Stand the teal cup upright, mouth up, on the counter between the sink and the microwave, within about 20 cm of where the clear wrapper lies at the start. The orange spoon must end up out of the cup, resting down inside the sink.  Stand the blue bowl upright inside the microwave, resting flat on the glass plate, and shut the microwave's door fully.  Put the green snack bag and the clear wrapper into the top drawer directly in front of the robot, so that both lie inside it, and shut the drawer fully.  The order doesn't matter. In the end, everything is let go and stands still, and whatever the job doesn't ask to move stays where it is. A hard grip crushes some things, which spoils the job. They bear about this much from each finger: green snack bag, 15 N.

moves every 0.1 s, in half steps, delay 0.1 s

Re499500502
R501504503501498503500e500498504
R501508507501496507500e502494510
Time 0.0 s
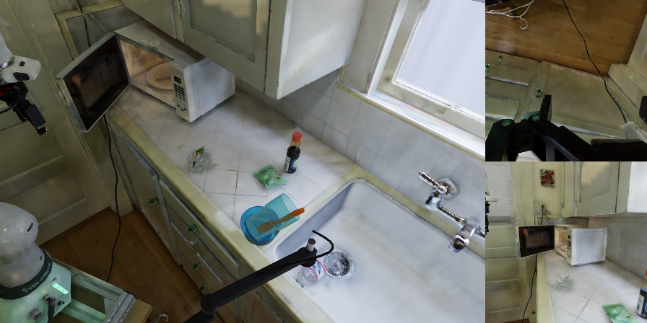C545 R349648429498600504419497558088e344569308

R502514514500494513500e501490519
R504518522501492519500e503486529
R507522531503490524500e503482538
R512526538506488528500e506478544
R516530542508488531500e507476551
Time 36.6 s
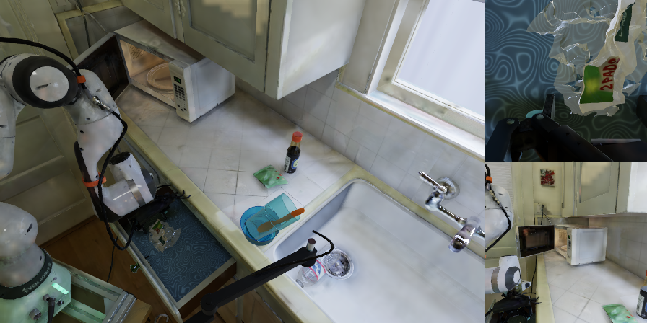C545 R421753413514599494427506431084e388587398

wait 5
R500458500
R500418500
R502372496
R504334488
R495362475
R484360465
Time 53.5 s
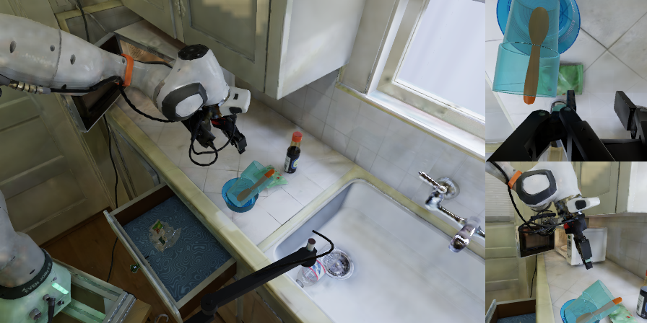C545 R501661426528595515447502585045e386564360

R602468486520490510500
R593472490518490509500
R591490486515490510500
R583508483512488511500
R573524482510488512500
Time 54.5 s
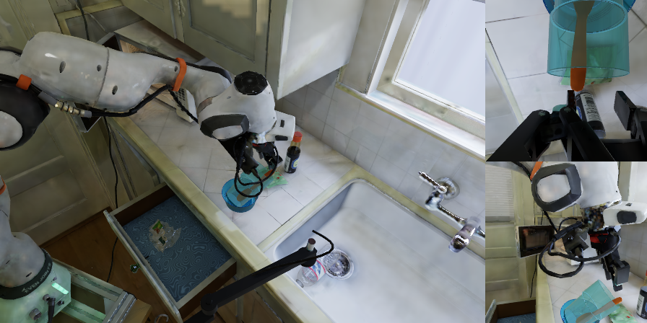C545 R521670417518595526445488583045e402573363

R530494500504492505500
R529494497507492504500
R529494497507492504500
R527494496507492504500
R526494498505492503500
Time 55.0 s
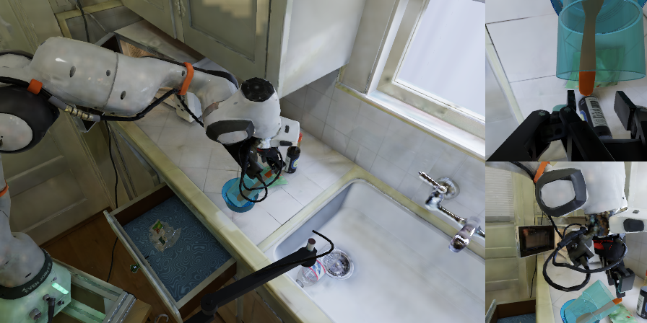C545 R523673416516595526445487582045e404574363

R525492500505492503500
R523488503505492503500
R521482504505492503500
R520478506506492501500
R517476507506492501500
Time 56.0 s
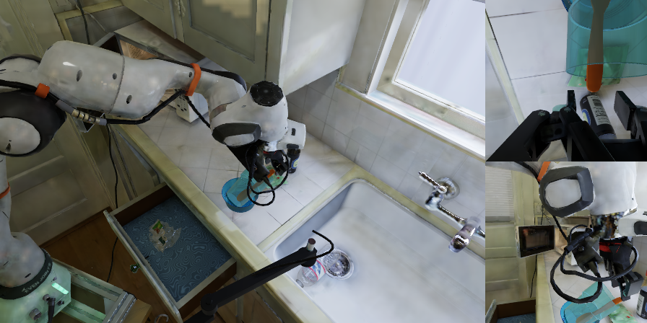C545 R526672415514595529442484580045e407576363

R503500504
R499502506
R496502503
hold
hold
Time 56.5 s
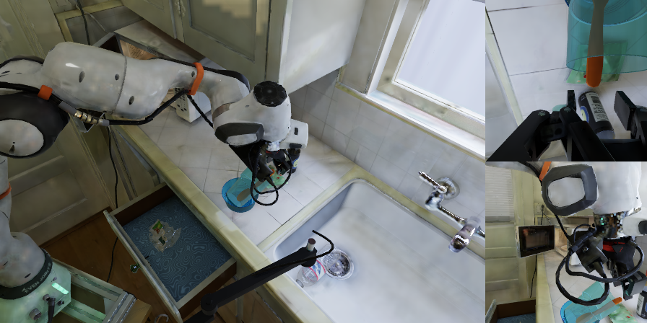C545 R526672416514595530441484579045e408577363

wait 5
R495514504498504499500
R494526508
R493536510498508499500
R494540511498508499500
R497538510499508497500
R500534509499508497500
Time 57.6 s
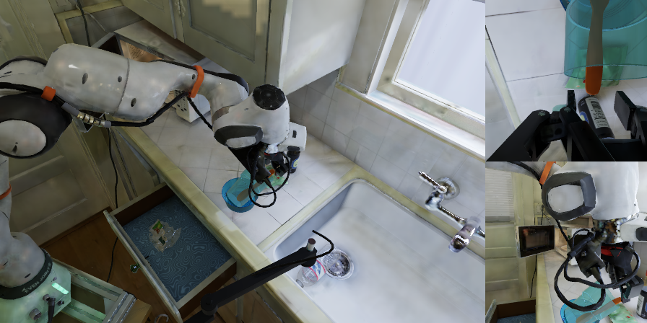C545 R525676417513595529442483580045e408577364

R502528510499508497500
R504526509499506497500
R503526511499506497500
R504526509499506497500
R504520509499506497500
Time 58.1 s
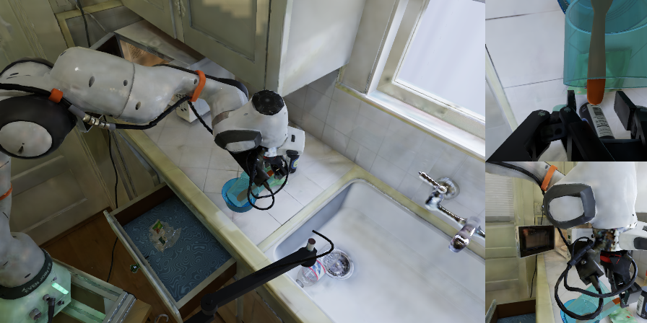C545 R525680418513595529443483580045e409578364

R505514507
R505510507
R503506506
R503506506
R503506506
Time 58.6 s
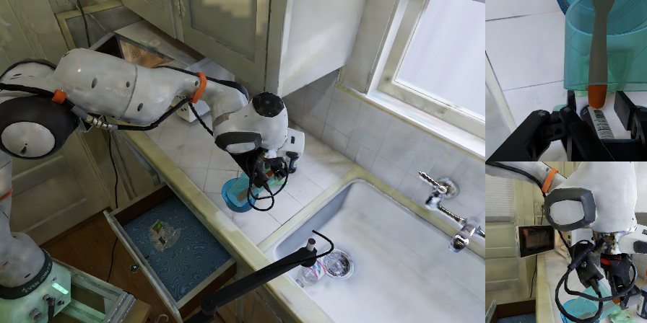C545 R525680418513595529443483581045e410579365

R502508505
R501508503
R499506497
R501502494
R501498494
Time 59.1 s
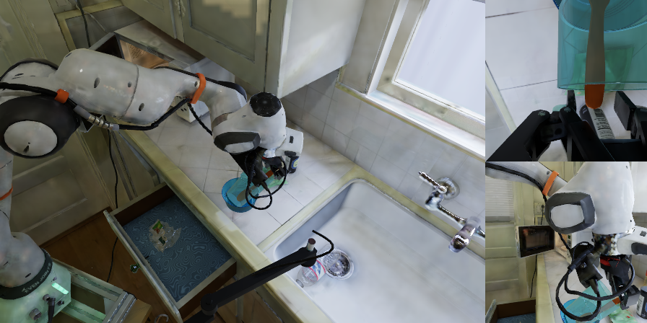C545 R526682419515595529445484582045e410579366

R500498496
hold
hold
hold
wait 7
R498498499500498500460
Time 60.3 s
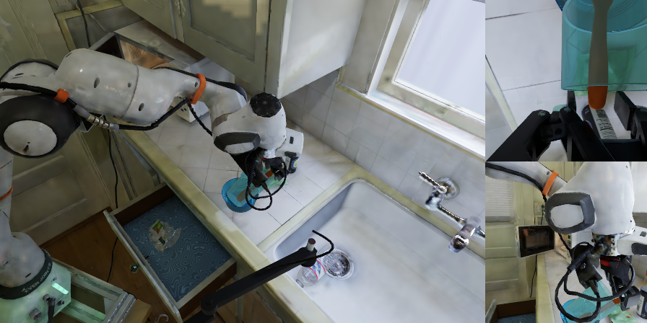C545 R526682419515595528445484582045e410579366

R498498499500498500460
R498498499500498500460
R498498499500498500467
R498498499500498500476
R498498499500498500482
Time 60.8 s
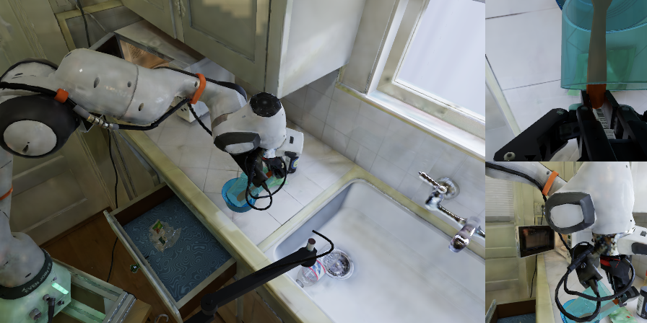C545 R526681419515595528445484582019e410579366

R498500499500498500482
R498500499500498500482
hold
hold
hold
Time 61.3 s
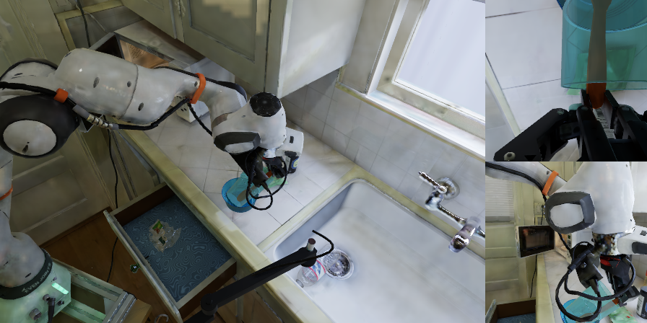C545 R526681419515595528444485581019e410579365

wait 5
R520478501501508498490
R540456501504514497490
R560436502504520497490
R574424505505524496490
R579422508504526497490
R583424509502528496490
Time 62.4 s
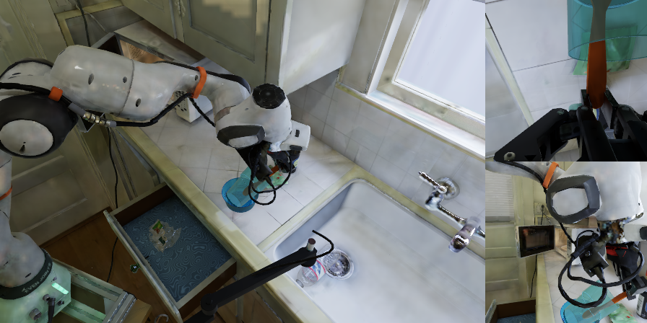C545 R533671418521593530451484585019e410579365

R589426510502530496490
R596430511500530496490
R600432507497532496490
R601434505497534496490
R587446480496542498490
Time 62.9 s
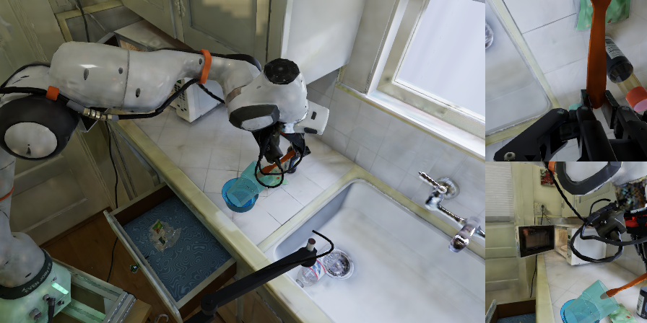C545 R545654418528591530465481592019e412581365

R571460458495550502490
R555472438494556503490
R544476428493560505490
R539476426493560505490
R533474425493560505490
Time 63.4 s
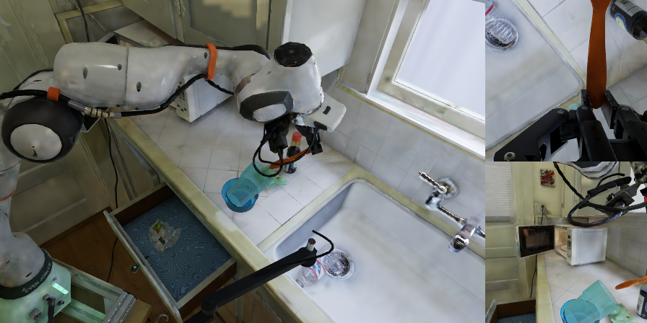C545 R553646406534592521495480598019e414583366

R531472424492560503490
R529470423492560503490
R528476424494562503490
R527482426494562503490e518526521
R530496430495562502490e520528522
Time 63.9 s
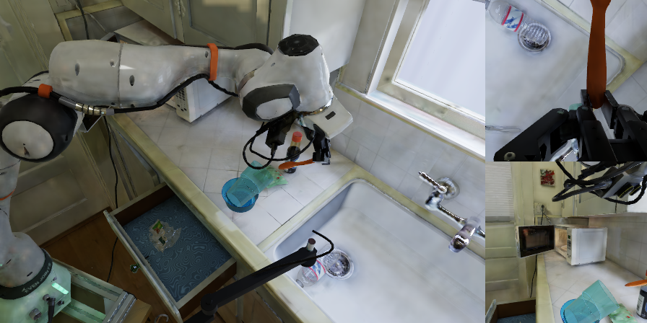C545 R556640390536593508530480593019e414583365

R533510436494560499490
R537530447496560495490
R536546449497560494490
R539562451497560492490
R541574451497560489490
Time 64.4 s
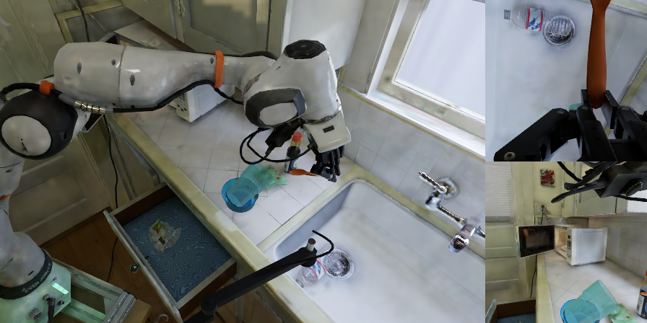C545 R558644378536593497561479576018e416585367

R540586453496558487490
R538592457497556485490
R531572471496542487490
R528572472496542487490
R526572471497544485490
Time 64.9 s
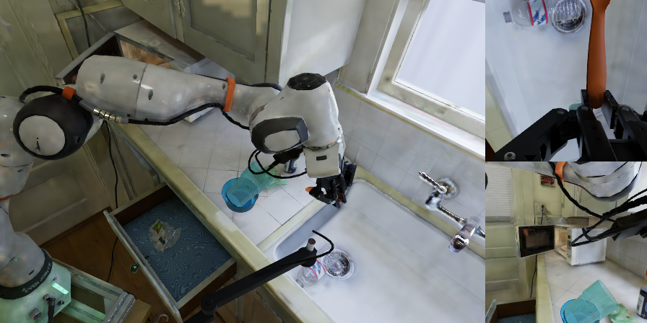C545 R563658369537592488580475554018e419590370

R525558477496538487490
R526566475497540485490
R528574472497542485490
R527562478496536487490
R528570476498538486490
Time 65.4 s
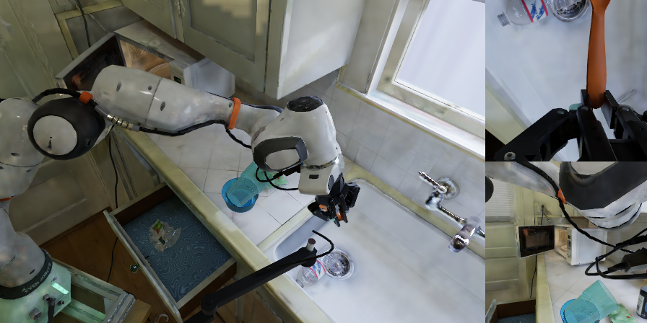C545 R565670362538590479590470533018e421595373

R531574475499542484490
R529562483498534486490e525562531
R530570482500536487490e529572531
R533576481500540487490
R536566487500534487490
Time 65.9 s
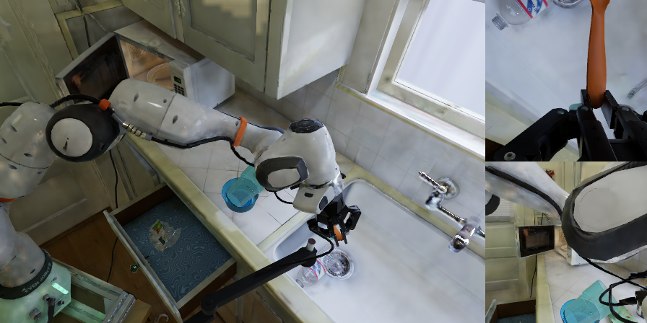C545 R565682355536589473593466510018e425602375

R537574485500534487490
R536580483502536488490
R537580481501534489490
R535586476505534491490
R532592474505532494490
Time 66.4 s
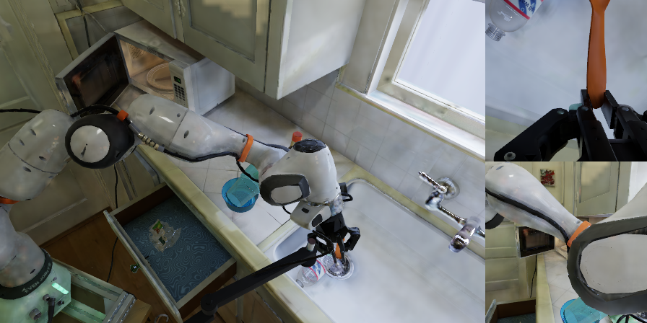C545 R567695348532589468592463489018e429611376

R529592475506532497490
R522596475509530500490
R519600481511528501490
R517598484512526502490
R514602487512524502490
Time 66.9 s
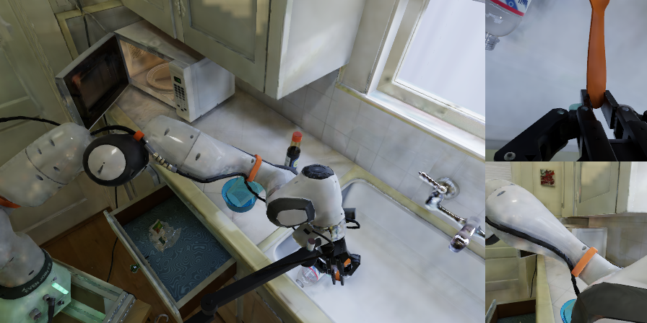C545 R567710340526591467589464470018e434622372

R512604486514524503490
R510600489514522503490
R508592497511516501490
R508582506507510499490
R506572510504506500490
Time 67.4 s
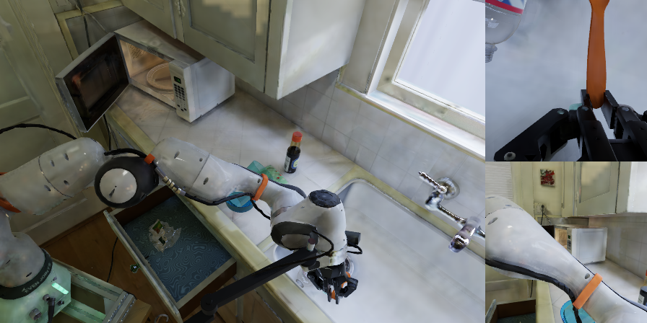C545 R566724335520593470585468459018e438630367

R506562510
R510552512
R514546516
R517542520503502495490
R519540519503502495490
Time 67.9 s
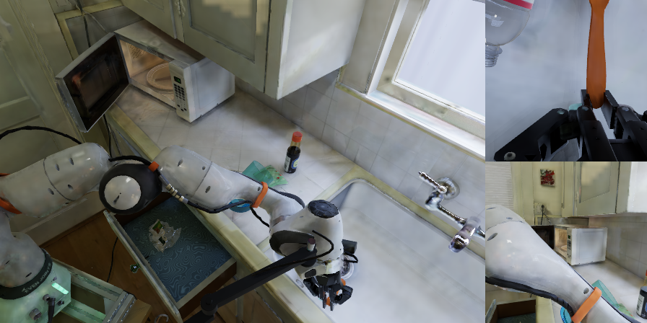C545 R564731333517594470585470457018e439634366

R519542519503502495490
R520542517504502493490e504548493
R519538516504502493490e504544493
R519532515501500494490
R518526514
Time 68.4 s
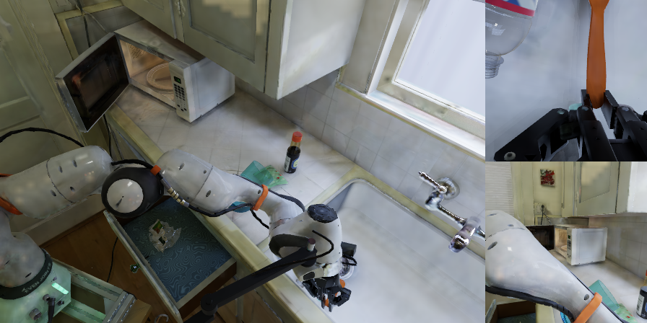C545 R564734334517594471584471455018e439636366

R519520516497496496490
R517518515
R517518515
R516520513
R514518512
